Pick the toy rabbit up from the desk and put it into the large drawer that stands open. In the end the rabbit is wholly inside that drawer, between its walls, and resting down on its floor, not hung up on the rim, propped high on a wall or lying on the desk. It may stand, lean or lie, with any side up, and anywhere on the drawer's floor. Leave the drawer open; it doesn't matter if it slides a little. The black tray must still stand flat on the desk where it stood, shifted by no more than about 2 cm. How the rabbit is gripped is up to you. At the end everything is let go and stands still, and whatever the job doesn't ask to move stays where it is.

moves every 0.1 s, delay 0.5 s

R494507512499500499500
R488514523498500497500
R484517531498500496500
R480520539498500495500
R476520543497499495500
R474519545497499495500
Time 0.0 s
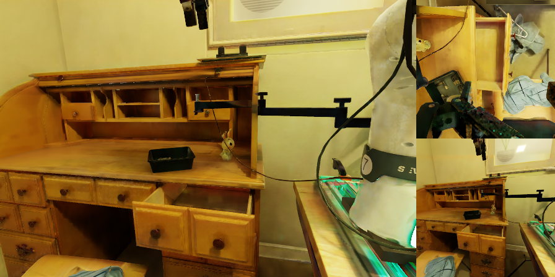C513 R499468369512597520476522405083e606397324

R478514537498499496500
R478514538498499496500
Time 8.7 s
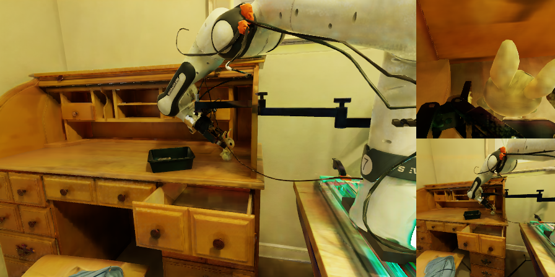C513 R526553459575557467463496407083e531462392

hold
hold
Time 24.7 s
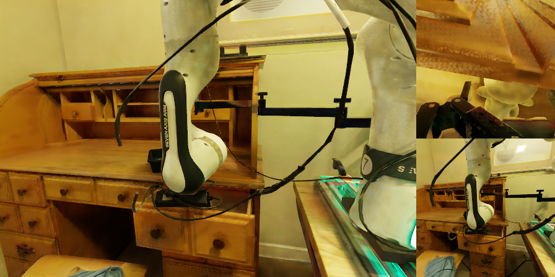C513 R485602403505597522400504507083e513441349

R511423490487499501500
R510439493490499501500
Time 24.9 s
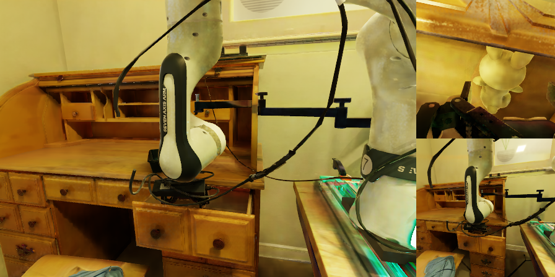C513 R484596402504598521400502507083e515436349

R511458495493499500500
R512478495496499499500
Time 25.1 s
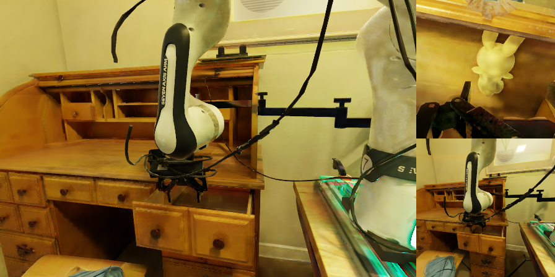C513 R482583401502599516400501507083e523425348

R512492495498499498500
R510497496
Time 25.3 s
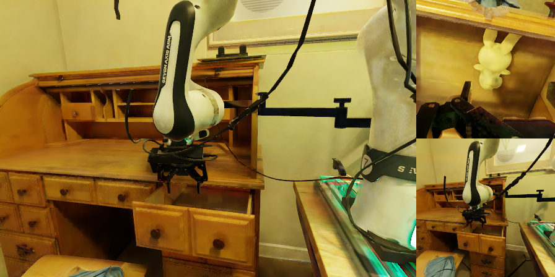C513 R482574400501599511400500507083e530418348

R508497498
R505496499
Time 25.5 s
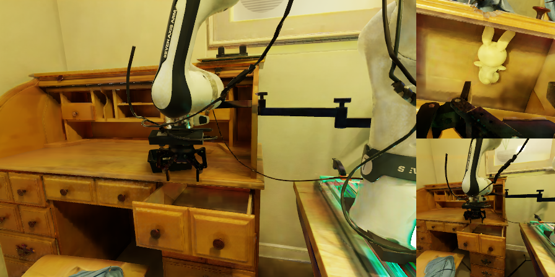C513 R482565399500600506400499507083e537412349

R503495500
R501495500
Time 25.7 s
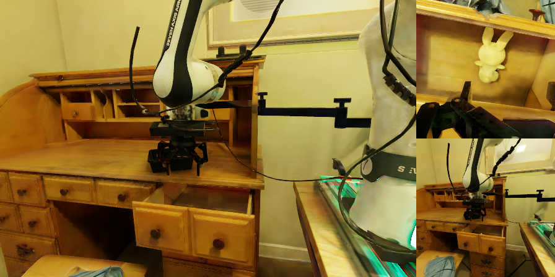C513 R483562399499600504400499507083e540409348

R501497500
R500498499
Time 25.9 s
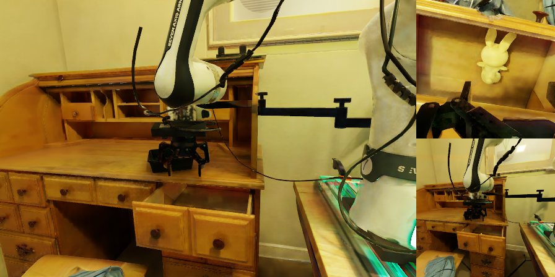C513 R484562398500600504400500506083e540409348

hold
hold
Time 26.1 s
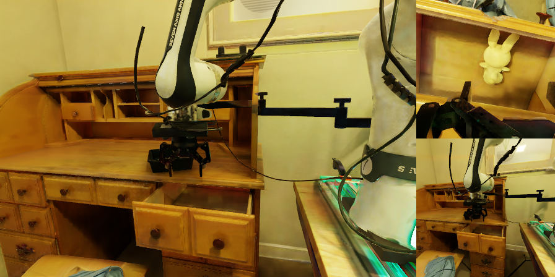C513 R485562398501600504400501505083e541409349

hold
hold
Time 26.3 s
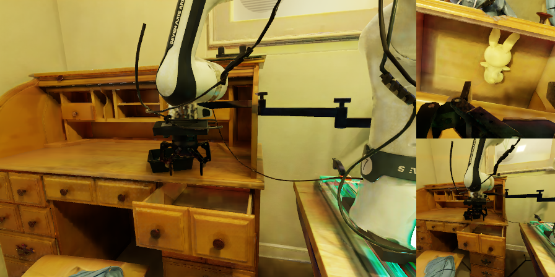C513 R485561398501600504400501505083e541408349

hold
hold
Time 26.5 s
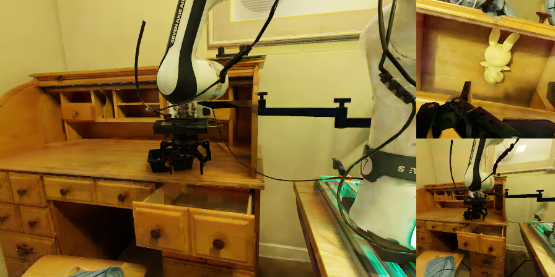C513 R485561398501600503400500506083e542408349

hold
hold
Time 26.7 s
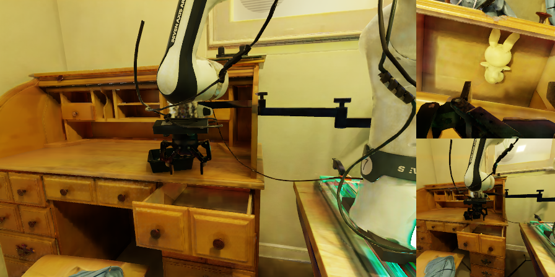C513 R485561398501600503400500506083e542408349

hold
hold
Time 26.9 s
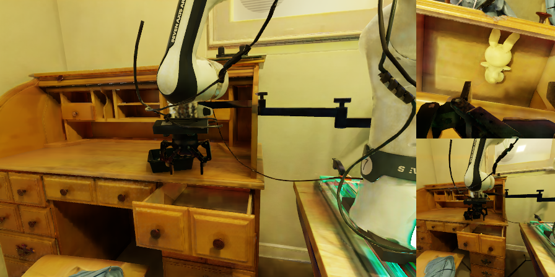C513 R485561398501600503400501506083e542408349

hold
hold
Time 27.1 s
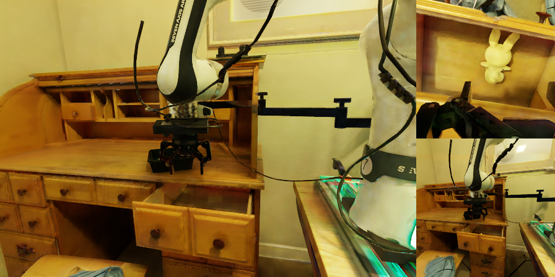C513 R485561398501600503400501506083e542408349

hold
hold
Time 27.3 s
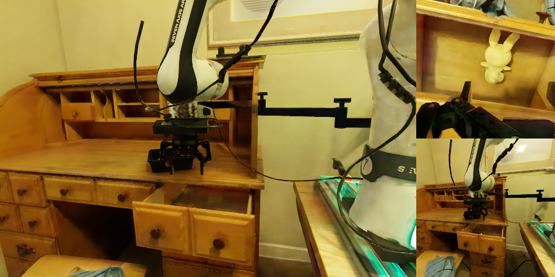C513 R485561398501600503400501506083e542408349

hold
hold
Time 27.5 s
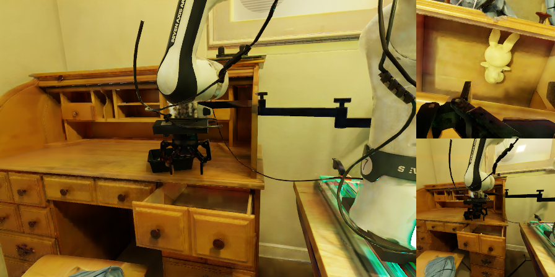C513 R485561398501600503400501506083e542408349

hold
hold
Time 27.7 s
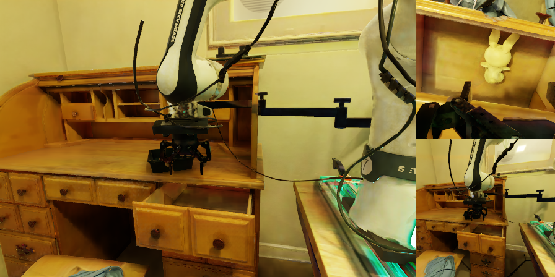C513 R485561398501600503400501506083e542408349

hold
hold
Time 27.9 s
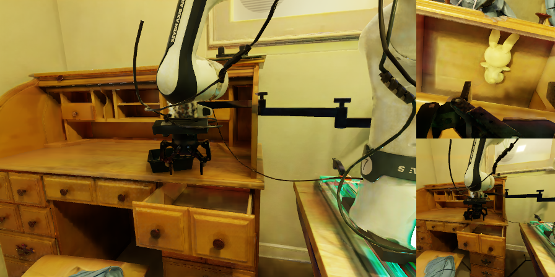C513 R485561398501600503400501506083e542408349

done
